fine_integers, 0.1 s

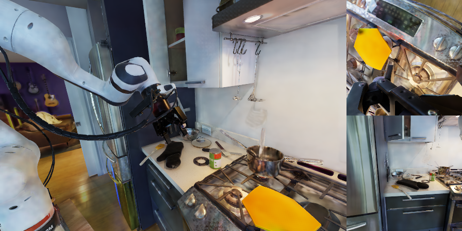R 399 -277 345, 0 -52 -85, -2 85 -52, 88. Camera 20 -579 555, 75 62 -23, 62 -78 -8
39929,-27714,34494,299,-30154,8525,8800

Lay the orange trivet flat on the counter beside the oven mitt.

40103,-31261,30499,1108,-29350,12821,8800
